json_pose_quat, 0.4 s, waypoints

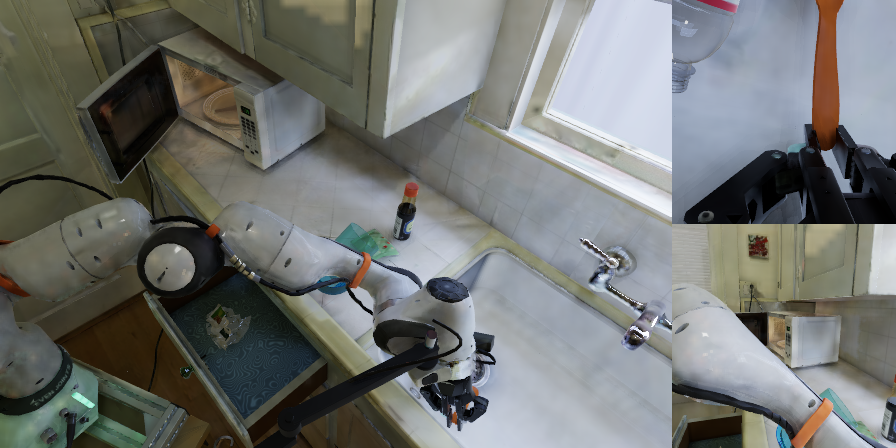R 288 -760 -90, -21 -28 -94, -5 -95 30, 18. Camera -113 -658 827, 64 27 -72, 40 -92 1
{"arm": {"position": [0.288, -0.760, -0.090], "rotation": [0.147, 0.983, -0.040, -0.099], "gripper": 0.018}}

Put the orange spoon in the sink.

{"arm": {"position": [0.300, -0.764, -0.116], "rotation": [0.155, 0.983, -0.048, -0.087], "gripper": 0.000}}
